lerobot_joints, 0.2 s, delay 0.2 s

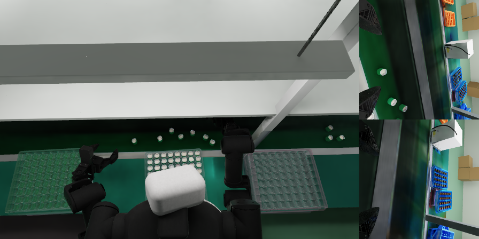R joints -19 -6 0 -124 -3 81 11, 592 -221 238, 81 13 -56, 15 -99 -1, 92. L joints 19 10 29 -154 -13 75 -55, 381 332 233, 79 -23 -57, -28 -96 1, 92. Camera 21 -14 1334, 41 -1 -91, -2 -100 0
{"right_j1.pos": -19.4, "right_j2.pos": -6.5, "right_j3.pos": 0.1, "right_j4.pos": -124.1, "right_j5.pos": -2.8, "right_j6.pos": 81.4, "right_j7.pos": 11.1, "right_grip.pos": 100, "left_j1.pos": 18.6, "left_j2.pos": 10.3, "left_j3.pos": 28.5, "left_j4.pos": -153.9, "left_j5.pos": -12.6, "left_j6.pos": 74.5, "left_j7.pos": -54.7, "left_grip.pos": 100}

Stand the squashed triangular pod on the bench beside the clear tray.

{"right_j1.pos": -18.4, "right_j2.pos": -9.3, "right_j3.pos": 2.2, "right_j4.pos": -123.1, "right_j5.pos": -3.7, "right_j6.pos": 80.5, "right_j7.pos": 13.5, "right_grip.pos": 57, "left_j1.pos": 20.7, "left_j2.pos": 12.9, "left_j3.pos": 21.9, "left_j4.pos": -154.3, "left_j5.pos": -13.2, "left_j6.pos": 73.0, "left_j7.pos": -53.2, "left_grip.pos": 57}
